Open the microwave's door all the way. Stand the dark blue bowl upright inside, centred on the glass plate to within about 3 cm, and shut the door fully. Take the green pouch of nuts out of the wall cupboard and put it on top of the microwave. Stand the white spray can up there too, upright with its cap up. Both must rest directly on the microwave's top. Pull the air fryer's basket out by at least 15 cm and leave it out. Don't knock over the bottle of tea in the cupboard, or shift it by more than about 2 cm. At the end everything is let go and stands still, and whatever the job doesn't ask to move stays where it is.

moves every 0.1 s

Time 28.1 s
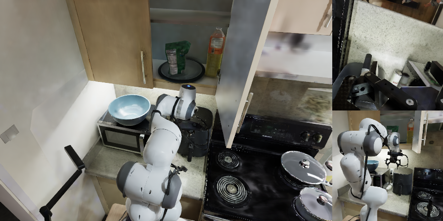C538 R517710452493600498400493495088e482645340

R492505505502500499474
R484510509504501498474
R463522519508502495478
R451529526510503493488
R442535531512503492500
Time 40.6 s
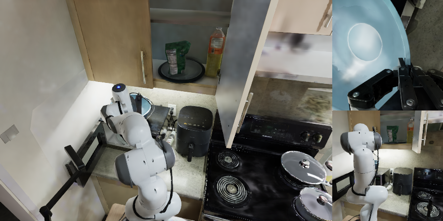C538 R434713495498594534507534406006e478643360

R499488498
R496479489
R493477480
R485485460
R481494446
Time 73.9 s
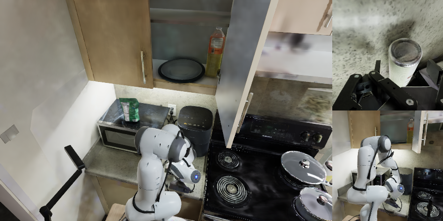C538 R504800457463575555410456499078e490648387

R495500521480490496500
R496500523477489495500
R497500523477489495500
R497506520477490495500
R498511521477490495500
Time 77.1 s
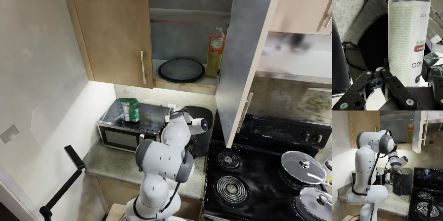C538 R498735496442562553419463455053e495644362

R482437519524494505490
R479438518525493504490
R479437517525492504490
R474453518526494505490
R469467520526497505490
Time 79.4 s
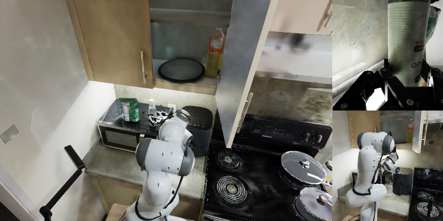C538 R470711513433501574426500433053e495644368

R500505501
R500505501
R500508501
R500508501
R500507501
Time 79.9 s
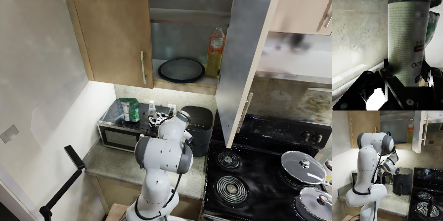C538 R470713513433501574426500433053e494644370

R500506501
R500508500
R500511500
R500511500
R500500500500500500490
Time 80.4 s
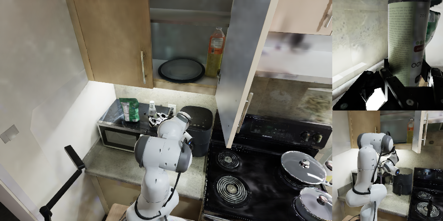C538 R470714514432499574426499432053e493644371

hold
hold
hold
R500500500500500500525
R500500500500500500525
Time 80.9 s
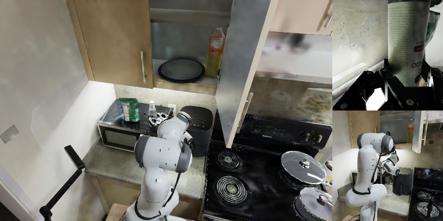C538 R470714514432499574426499432057e493644371

R500500500500500500525
R500501500500500500518
R500501500500500500508
hold
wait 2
R505501495
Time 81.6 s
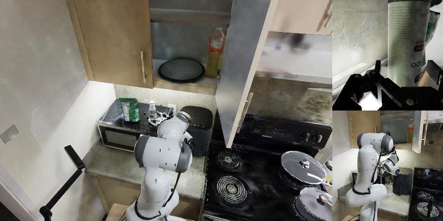C538 R470714513432499574426499432078e494644370

R509501490
R520501478499500500500
R527502470498501500500
R534514472489503499482
R534526479480505497482
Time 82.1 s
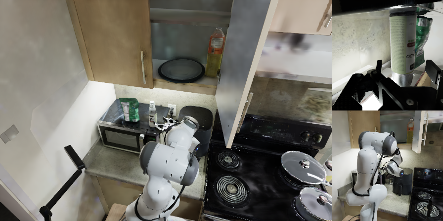C538 R484719502435508576424492436070e499645360

R533537488471507495485
R534541491468509495500
R537545487467511493500
R539546484467511493500
R539547481467511492500
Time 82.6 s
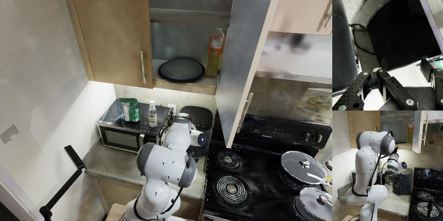C538 R503742495453557567412471463060e496644360

R540548480467511492500
R542544482468513491500
R543539482470514490500
R549526485476516486500
R554516487481518481500
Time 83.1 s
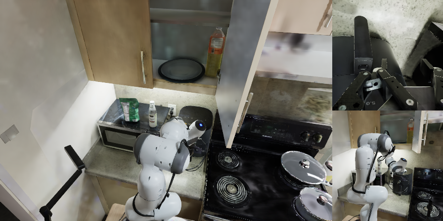C538 R527763486482591537402480503060e492644373

R546511493488516482500
R537515496491512485500
R521522504496507491500
R510525508498503496500
R501519509
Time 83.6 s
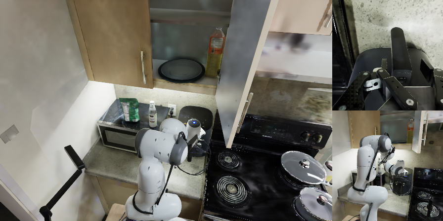C538 R540773485504596526402499519060e491646382

R502511507
R500501504501499500460
R500499502501499500460
R501498502501500500460
R500499502501500500460
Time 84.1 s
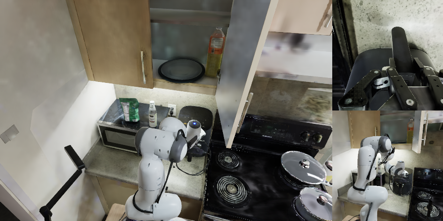C538 R540775486504596527402499519035e491647386

R500499502501500499464
R500499502501500499466
R500499502501500499466
R500499501501500500466
hold
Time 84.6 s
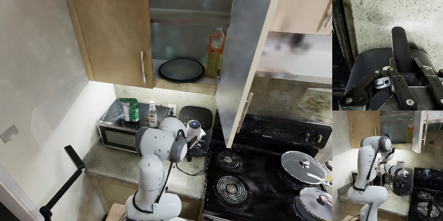C538 R540775486504596527402499519034e491647385

hold
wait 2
R499499498
R498499494
R495499481
R493499469
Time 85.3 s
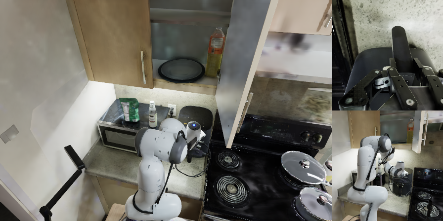C538 R540775482504596528402499519034e491646382

R490499457
R489499453
R489500452
R489500452
R490500455
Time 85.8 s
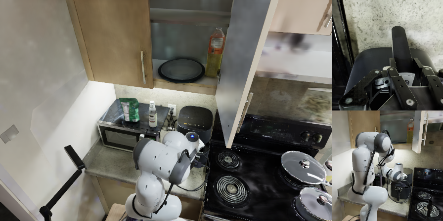C538 R535775460504596528402499519034e491643361

R490500455
R492500463
R494499469
R496499481
R498499487
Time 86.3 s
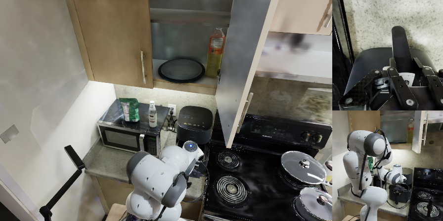C538 R531775445504596528402499519034e488644345

R499499494499500500526
R500499497499500500526
R500499498499500500526
R500500497499500500518
R500500497499500500508
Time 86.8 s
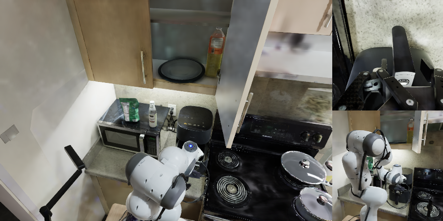C538 R531775445504596528402499519060e487644344

R500500498
R499500499
hold
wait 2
R500492499
R500483499
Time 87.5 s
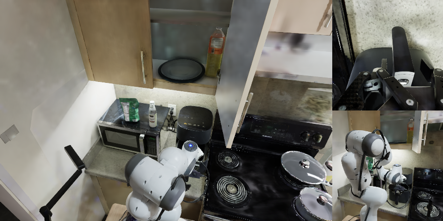C538 R531773444504596527402499519060e486645342

R501463499
R501450499
R500457499
R499474499
R500494501
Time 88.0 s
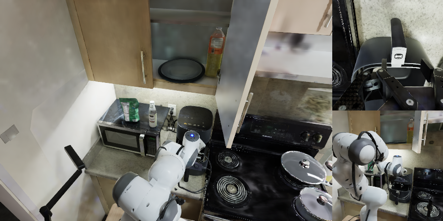C538 R532755444504596527402499519060e480650328

R500498501
hold
hold
hold
hold
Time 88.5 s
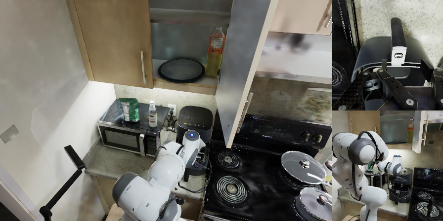C538 R532755444504596527402499519060e480650328

hold
hold
hold
hold
hold
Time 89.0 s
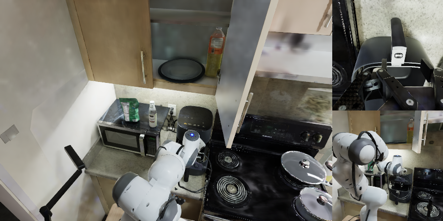C538 R532755444504596527402499519060e480650328

hold
hold
hold
hold
